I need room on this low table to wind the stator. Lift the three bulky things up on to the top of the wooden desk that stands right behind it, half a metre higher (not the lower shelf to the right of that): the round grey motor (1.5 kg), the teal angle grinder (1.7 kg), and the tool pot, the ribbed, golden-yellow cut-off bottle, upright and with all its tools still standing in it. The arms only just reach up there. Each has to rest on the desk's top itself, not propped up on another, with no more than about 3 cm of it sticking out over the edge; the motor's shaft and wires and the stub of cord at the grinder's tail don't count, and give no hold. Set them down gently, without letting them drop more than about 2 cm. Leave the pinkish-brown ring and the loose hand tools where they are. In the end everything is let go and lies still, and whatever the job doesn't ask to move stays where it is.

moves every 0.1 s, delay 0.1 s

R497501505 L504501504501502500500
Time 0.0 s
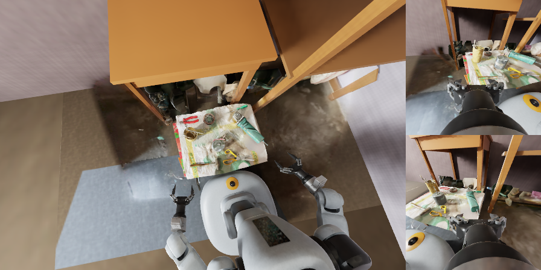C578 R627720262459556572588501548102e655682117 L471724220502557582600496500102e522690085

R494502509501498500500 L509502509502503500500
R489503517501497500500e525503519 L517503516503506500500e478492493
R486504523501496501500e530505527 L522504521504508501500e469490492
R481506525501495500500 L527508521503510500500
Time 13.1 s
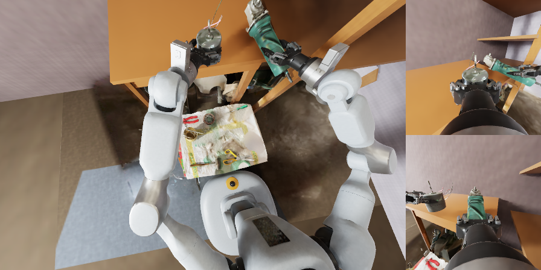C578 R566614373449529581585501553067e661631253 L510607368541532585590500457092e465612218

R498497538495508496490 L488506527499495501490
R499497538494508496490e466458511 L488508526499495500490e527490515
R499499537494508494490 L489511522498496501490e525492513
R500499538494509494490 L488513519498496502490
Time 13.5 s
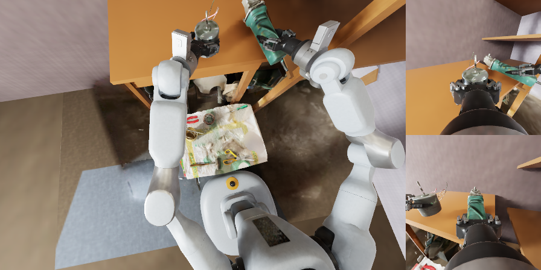C578 R564614387458537583589502545067e648618258 L509610377537533587592499461092e474610224

R502503535493509495490 L488511514499497501490
R504506530493508495490e450459500 L489513509
R509504520496505495490 L492511505
R514501516499505495490 L494509504
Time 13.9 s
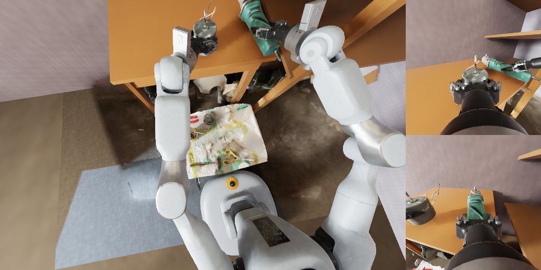C578 R560617397465547581592502539067e632605260 L506612381535534587593500463092e480610228

R514503514498505497490 L496508504499498501490
R509508512498504497490 L496511503
R507508509499503497490 L495512503
R508507507499503498490 L496512502
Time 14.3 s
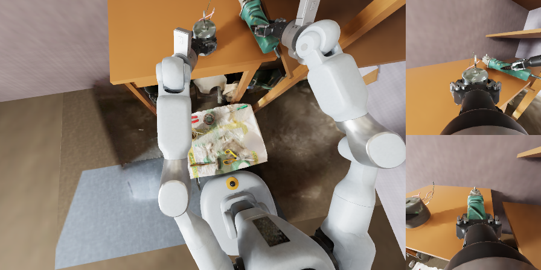C578 R561618400468549581593501536067e624602260 L506614383534534588593500464092e481611228

R510511507498503498490 L496511502e500497499
R510509505 L496509501e500496499
R510507504 L494508501
R510506504 L494504501
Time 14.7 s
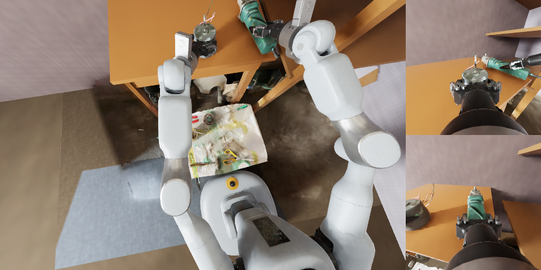C578 R561621402469550581594501535067e621602260 L506617383534534587593499464092e481611228

R509507504 L494504501
R508506504 L495505500
R508506503 L495507500
R508506503e499494498 L495508500
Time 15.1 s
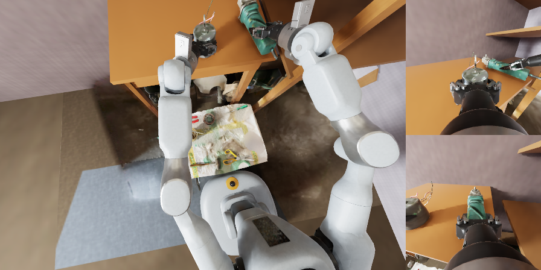C578 R562623402470550581594501535067e622602260 L506618383534534588593500464092e481611228

R509507503e499494498 L494509501
R511504503500502497490 L494508500
R510504503500502498490 L494507500
R510504503 L494507500
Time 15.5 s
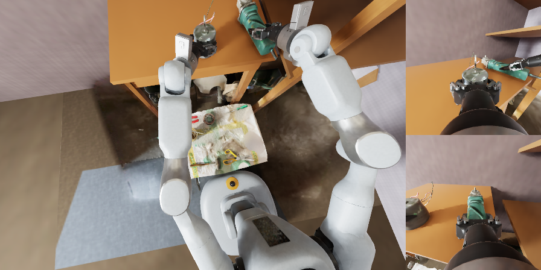C578 R561624402469550581594502534067e622601260 L506618383534533588593500464092e480612228

R510504502 L495507500
R510504502 L495507500
R510504502 L495507500
R509503502 L495507500
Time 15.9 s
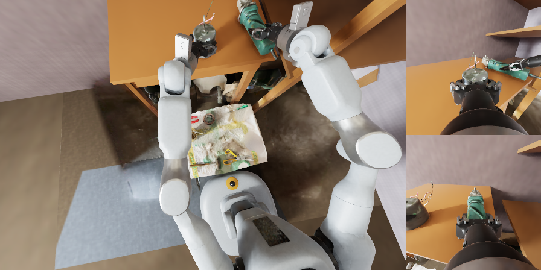C578 R562624402470549582594501534067e622601260 L506618384534533588593500464092e480612228

R508503502 L496506500
R506503502 L496506500
R503503501 L497506500
R501503500 L497505500
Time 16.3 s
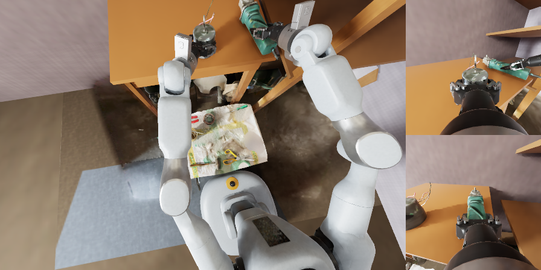C578 R564624403471550582594501533067e622601260 L506618384534534588593500464092e480611228

R500503500 L497505500
R500503500 L498505500
R500502500 L499505500
R500502500 L499505500
R500502500 L499504500
R500502500 L499504500
R500502500 L499504500
R500502500 L499504500
R500502500 L499504500
L499504500
L499504500
L499504500
L499504500
R500502500499500500535 L499504500499499500514
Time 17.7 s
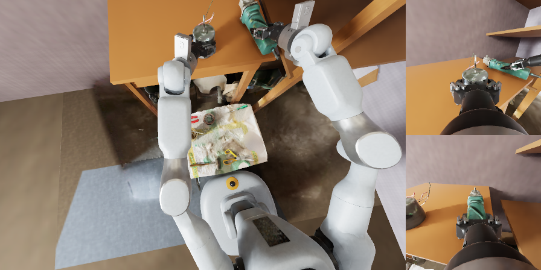C578 R564624403471550582594500533067e622601260 L506618384534534588593500464092e480612228

R500501500499500500535 L499504500499499500511
R499502499500499500532 L499503500500500500510
R495504497499499500513 L503496500
R496503497 L505495500
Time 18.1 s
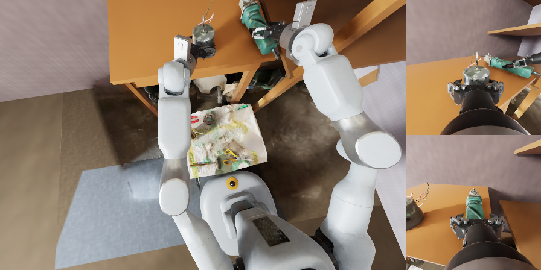C578 R565624403472550582595500532100e622601260 L504620384532535588594500465101e480612228

R497501498 L504496500
R498500499 L504496500
L504497500
R500498498 L501496495
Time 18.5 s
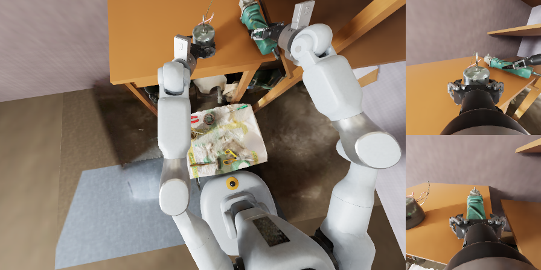C578 R564624403471550582595501533101e622600259 L504620384533534588594500465102e478612227

R501495496501499500500 L498495490
R503490491 L491492478
R506485487502500500500 L490491469
R503484486502500501500 L492490468
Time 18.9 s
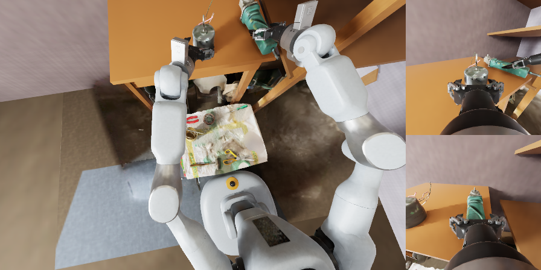C578 R565622401471549582594500533101e626599258 L501617378532534588594500466102e472611223

R503481481503499501500 L496495468
R505478477504499501500e529478484 L495500466
R507475475504499502500e528477482 L492502466
R508479477504500500500 L493508467501501499500e471500468
